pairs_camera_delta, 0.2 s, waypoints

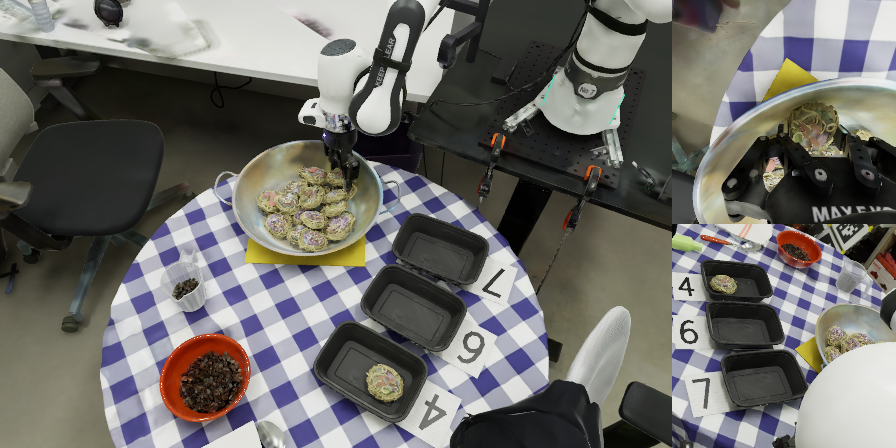R 12 -110 1222, 2 68 73, 49 63 -60, 57. Camera 958, 0 -60 -80

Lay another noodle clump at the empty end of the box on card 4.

position x=+2 y=-4 z=-3 rotation rx=+0.5 ry=+0.0 rz=+0.0 grip=-40
